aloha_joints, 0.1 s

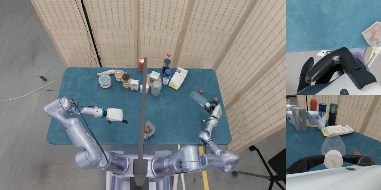R joints 3 -89 50 -83 -48 53 0, 457 -474 148, 80 53 -29, 58 -80 13, 31, tips -10 97 113, -24 125 139, -27 79 86, -39 82 70, -56 79 65. L joints -70 -53 24 -91 127 71 -16, 272 163 187, -24 -4 -97, -1 -100 5, 95, tips 14 76 133, 26 159 138, 30 80 88, 41 82 68, 57 79 64. Camera -136 0 1289, 50 0 -87, 4 -100 2
[-1.219, -0.926, 0.425, -1.585, 2.221, 1.240, -0.272, 0.94, 0.014, 0.076, 0.133, 0.026, 0.159, 0.138, 0.030, 0.080, 0.088, 0.041, 0.082, 0.068, 0.057, 0.079, 0.064, 0.050, -1.562, 0.870, -1.453, -0.843, 0.925, 0.002, 0.31, -0.010, 0.097, 0.113, -0.024, 0.125, 0.139, -0.027, 0.079, 0.086, -0.039, 0.082, 0.070, -0.056, 0.079, 0.065]

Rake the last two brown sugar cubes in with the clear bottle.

[-1.219, -0.926, 0.425, -1.585, 2.221, 1.240, -0.272, 1.00, 0.014, 0.076, 0.133, 0.026, 0.158, 0.138, 0.030, 0.080, 0.088, 0.041, 0.082, 0.068, 0.057, 0.079, 0.064, 0.068, -1.575, 0.912, -1.398, -0.735, 0.913, 0.022, 0.00, -0.010, 0.097, 0.113, -0.024, 0.124, 0.139, -0.027, 0.079, 0.086, -0.039, 0.082, 0.070, -0.056, 0.079, 0.065]
